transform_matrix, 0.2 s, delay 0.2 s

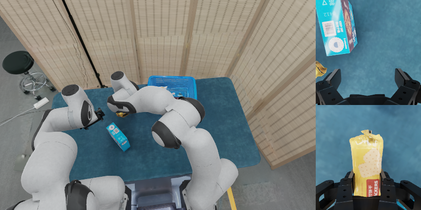R 534 155 120, 2 0 -100, -86 -50 -1, 32. L 361 313 248, 0 0 -100, -53 85 0, 81. Camera -94 -15 1181, 51 -3 -86, -7 -100 0
right matrix: 0.504 -0.864 0.016 0.534 -0.864 -0.504 -0.001 0.155 0.009 -0.013 -1.000 0.120; gripper: 0.032
left matrix: -0.847 -0.532 0.004 0.361 -0.532 0.847 0.004 0.313 -0.005 0.001 -1.000 0.248; gripper: 0.081

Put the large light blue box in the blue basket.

right matrix: 0.709 -0.705 0.000 0.541 -0.705 -0.709 -0.006 0.118 0.004 0.004 -1.000 0.195; gripper: 0.000
left matrix: -0.815 -0.579 0.000 0.346 -0.579 0.815 -0.003 0.261 0.001 -0.002 -1.000 0.247
